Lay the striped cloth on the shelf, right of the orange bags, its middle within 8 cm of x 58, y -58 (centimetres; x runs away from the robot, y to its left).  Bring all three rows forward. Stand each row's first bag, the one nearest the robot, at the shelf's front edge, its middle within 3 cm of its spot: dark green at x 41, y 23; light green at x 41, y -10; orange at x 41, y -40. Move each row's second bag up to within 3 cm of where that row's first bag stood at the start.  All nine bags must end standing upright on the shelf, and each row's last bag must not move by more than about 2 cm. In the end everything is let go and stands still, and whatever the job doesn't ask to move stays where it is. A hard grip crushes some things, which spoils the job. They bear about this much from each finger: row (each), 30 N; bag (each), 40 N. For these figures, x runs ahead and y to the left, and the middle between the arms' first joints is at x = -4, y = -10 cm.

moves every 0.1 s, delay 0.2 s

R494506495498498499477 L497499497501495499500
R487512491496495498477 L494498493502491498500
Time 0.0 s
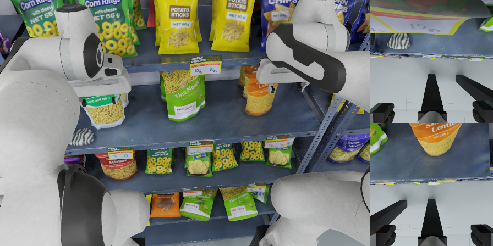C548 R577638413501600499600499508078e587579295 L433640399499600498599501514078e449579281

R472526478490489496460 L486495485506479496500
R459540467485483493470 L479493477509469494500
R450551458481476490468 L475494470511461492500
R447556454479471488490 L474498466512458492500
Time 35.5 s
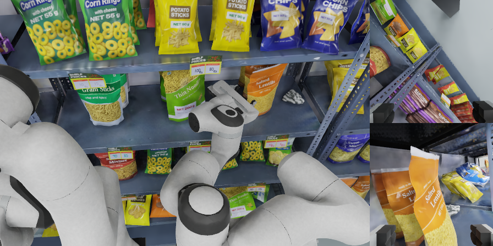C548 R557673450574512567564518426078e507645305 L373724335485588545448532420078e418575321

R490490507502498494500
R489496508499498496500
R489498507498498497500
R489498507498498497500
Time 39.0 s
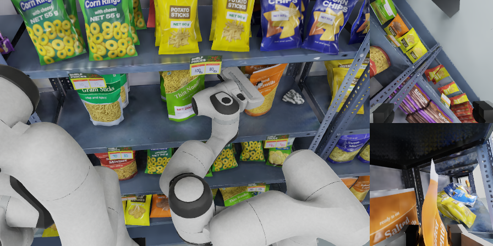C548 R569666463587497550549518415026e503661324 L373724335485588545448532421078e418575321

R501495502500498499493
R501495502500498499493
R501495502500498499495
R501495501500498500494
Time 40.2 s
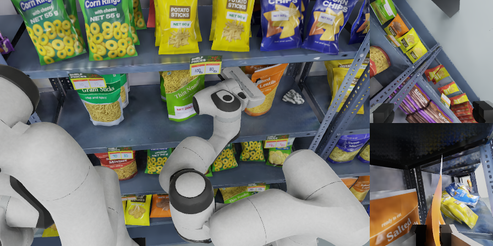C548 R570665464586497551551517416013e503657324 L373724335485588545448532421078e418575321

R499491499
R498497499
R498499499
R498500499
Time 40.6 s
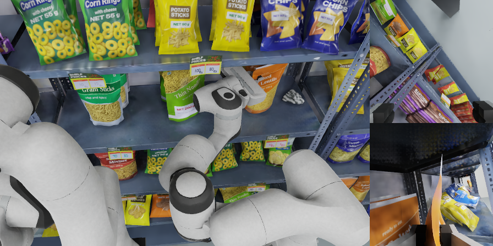C548 R570662464586497551551519416013e503656324 L373724335485588545448532421078e418575321

R498499499
R498499499
R498499499
R498499499
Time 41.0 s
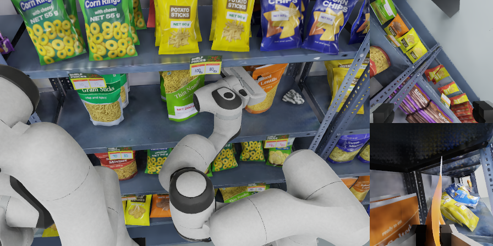C548 R570662464586497551551518416013e503656324 L373724335485588545448532421078e418575321

R498499499
hold
hold
hold
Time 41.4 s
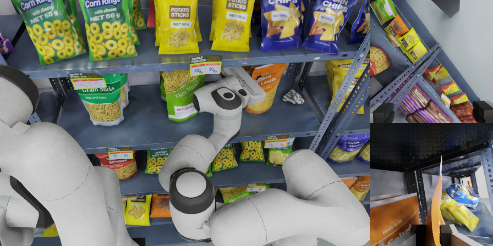C548 R570662464586497551551517416013e503656324 L373724335485588545448532421078e418575321

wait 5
R502499497
R504497495501501500500
R512496487501503500500
R518495479501505500500
R527496469500508500500
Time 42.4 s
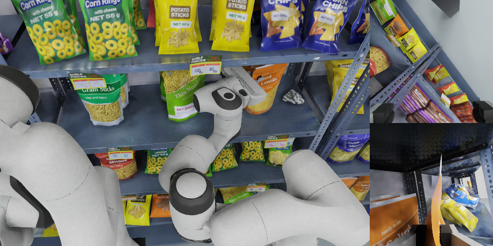C548 R570661463586497551551517416013e503656323 L373724335485588545448532421078e418575321

R532498462500510500500
R533500459500511500500
R533502459500511500500
R525506467500508501500
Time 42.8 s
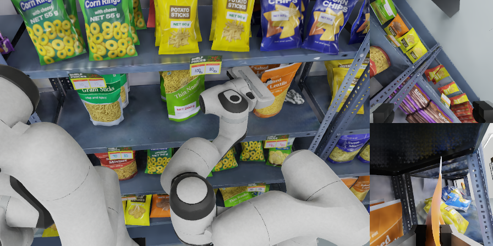C548 R579660456589496545544517412013e503655320 L373724335485588545448532421078e418575321

R519510474499505501500
R510516484499503501500
R503521491
R499522496
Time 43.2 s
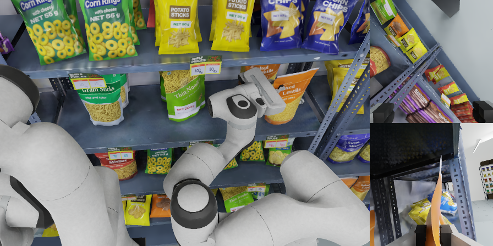C548 R587659446593495538538517409013e504656316 L373724335485588545448532421078e418575321

R497522499501501503500
R497517499502501503500
R497512499503501503500
R497509500503501503515
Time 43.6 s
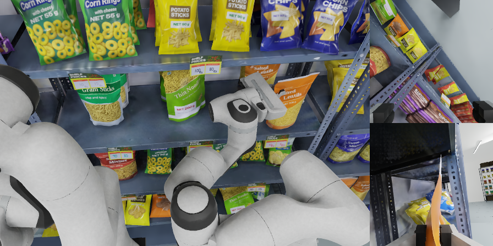C548 R588663445593495537538514409013e504656315 L373724335485588545448532421078e418575321

R497507500502501503515
R490506497502501503525
R484506495502501503516
R470506494502499503520
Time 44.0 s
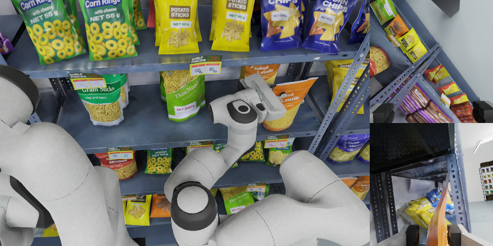C548 R588664445593495538538515409032e504657314 L373724335485588545448532421078e418575321

R459506495501496503509
R450507505500488502516
R446507514499481502510
R448507527497476501514
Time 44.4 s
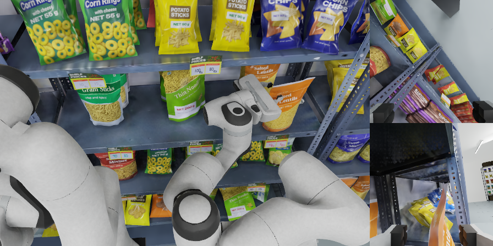C548 R581663443591494541541515410056e506657309 L373724335485588545448532421078e418575321

R452506536496474500509
R467504548496478499509
R479503558496483497500
R496502570497490496500
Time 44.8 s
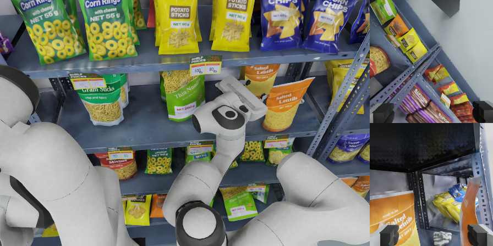C548 R564664448578497562562514423072e507657304 L373724335485588545448532421078e418575321

R507503581497496495500
R511503574498499495500
R510504564498500495500
R504505542499499496500
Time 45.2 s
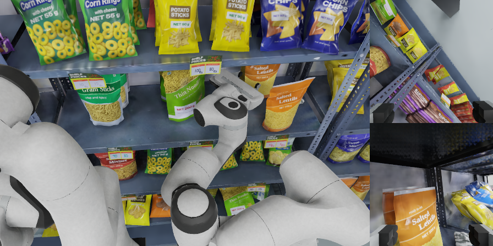C548 R561663464571498571570511430074e504657316 L373724335485588545448532421078e418575321

R498506524499499497500
R494506512
R494505507
R495505506
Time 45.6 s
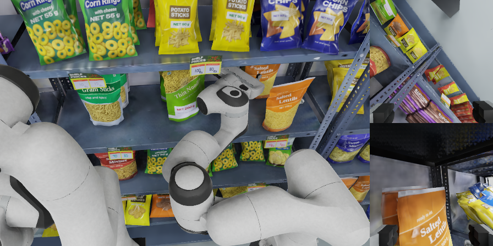C548 R564663475571498570570509429074e503659331 L373724335485588545448532421078e418575321

R496505506
R498505506
R499504505
R502504504
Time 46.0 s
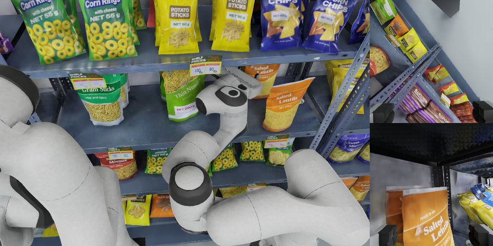C548 R562664476570497571571507430074e503659331 L373724335485588545448532421078e418575321

R503503503
R503503503
R502501502
hold
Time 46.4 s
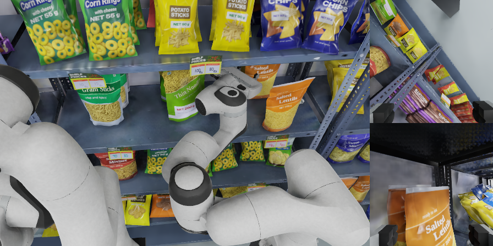C548 R562664476570497571571506430074e503659331 L373724335485588545448532421078e418575321

hold
hold
hold
R500499504500501500500
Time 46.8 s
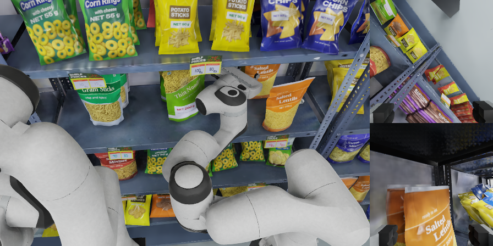C548 R563665477570496571571507430074e503660332 L373724335485588545448532421078e418575321

R499499510500503500500
R502500521500505500500
R504500531500507500500
R511499535499506501500
R516498535499504501500
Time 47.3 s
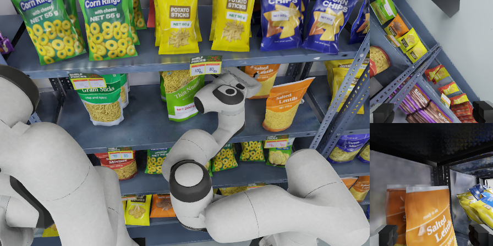C548 R562665479573496568568507427074e503660335 L373724335485588545448532421078e418575321

R521497530499502501496
R523497525
R521497520499500500494
R517497518
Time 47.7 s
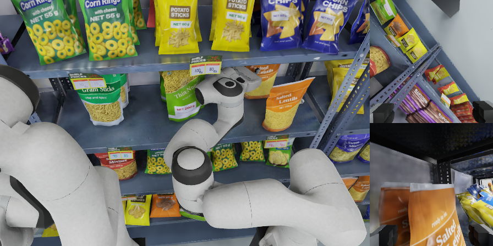C548 R567666489576496564565508424071e504660345 L373724335485588545448532421078e418575321

R511496514499498500495
R507496511499498500495
R502496507499499499491
R499496503499499499494
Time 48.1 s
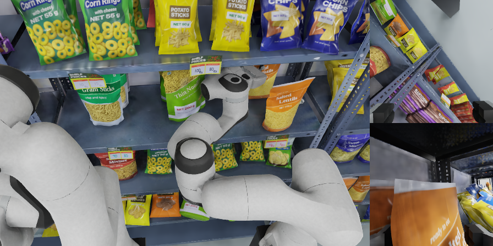C548 R573666493578497563563508423062e505660352 L373724335485588545448532421078e418575321

R497496500499501499495
R497496497499504500495
R498496494499507500491
R497496491499508500491
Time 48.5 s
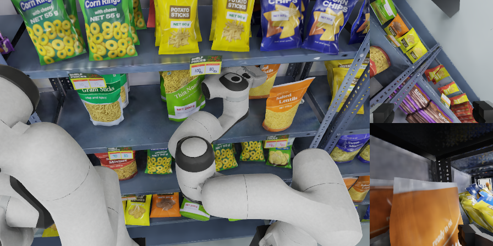C548 R574666494578496562562508422051e505660353 L373724335485588545448532421078e418575321

R497497490499509500491
R498497488498510501491e497481495
R499498489498508501491e497480496
R500500492498506502494
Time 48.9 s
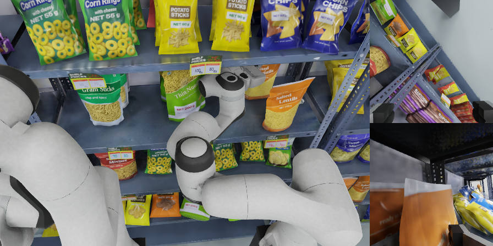C548 R574665493583494555555508417029e505659353 L373724335485588545448532421078e418575321

R500501494498503504495
R499502496498502505491
R499502496498501505495
R498502497497501505491
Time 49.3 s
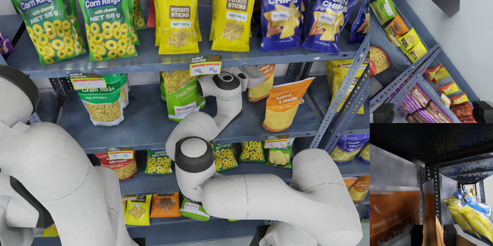C548 R574664491586492550551507414020e505659352 L373724335485588545448532421078e418575321

R499501497497501505492
R499501497497501505495
R499501497497501504493
R499501498498500503495
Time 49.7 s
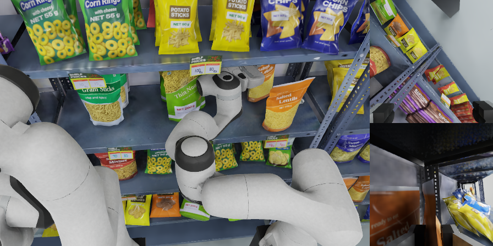C548 R574664491586493550550507414015e505658352 L373724335485588545448532421078e418575321

R499501498498500501495
R499494499499500500505
R500487499
R500487499
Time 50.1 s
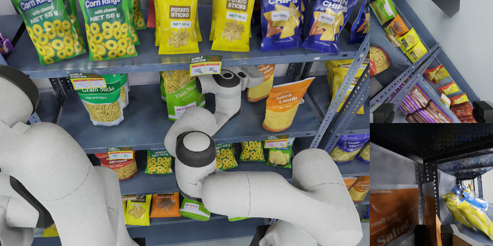C548 R574665491587498549549508413015e505653352 L373724335485588545448532421078e418575321

R500488499
R501489498
R501489498501500497500
R501491498501500497500
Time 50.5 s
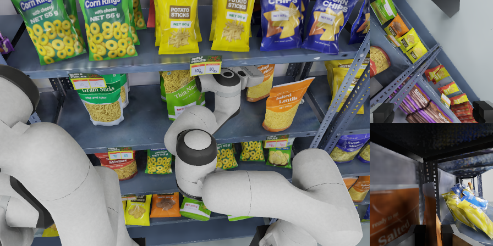C548 R574664491587499549549507413015e505651352 L373724335485588545448532421078e418575321

R501494498
R501497498
R501499498
hold
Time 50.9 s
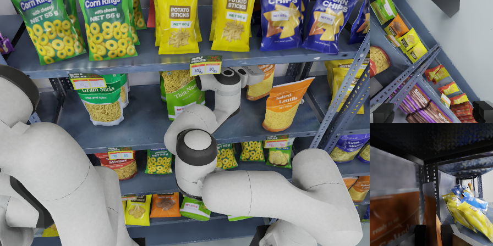C548 R574662491587499549549507413015e505651352 L373724335485588545448532421078e418575321

hold
hold
hold
hold
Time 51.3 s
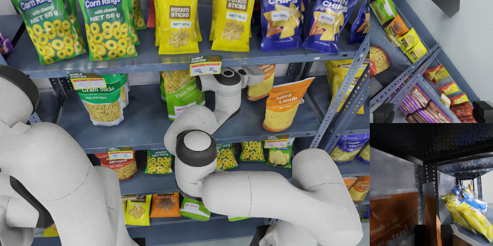C548 R574662490587498549549507413015e505651352 L373724335485588545448532421078e418575321

hold
hold
hold
hold
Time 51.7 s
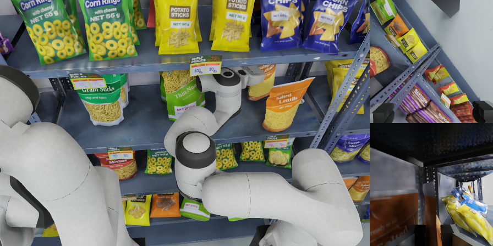C548 R574661490587496549549506413015e505653351 L373724335485588545448532421078e418575321

hold
R499499498
R499498496
R497497485501503502500
R495496475501506502500
R492498461501510502500
R489500452501512502500
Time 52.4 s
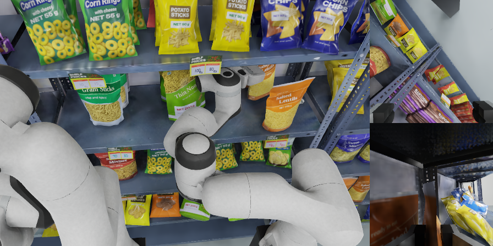C548 R573660489587495548549506413015e504653350 L373724335485588545448532421078e418575321

R488503449500513503500e494481462
R489506450500513504500e495479464
R493510460499510505500
R497514470498507506500
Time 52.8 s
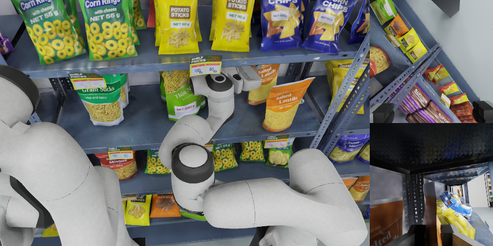C548 R570658476592492538538508408015e503653341 L373724335485588545448532421078e418575321

R500520482498504506500
R502524490498502505500
R502525495498502505500
R500524497498502505500
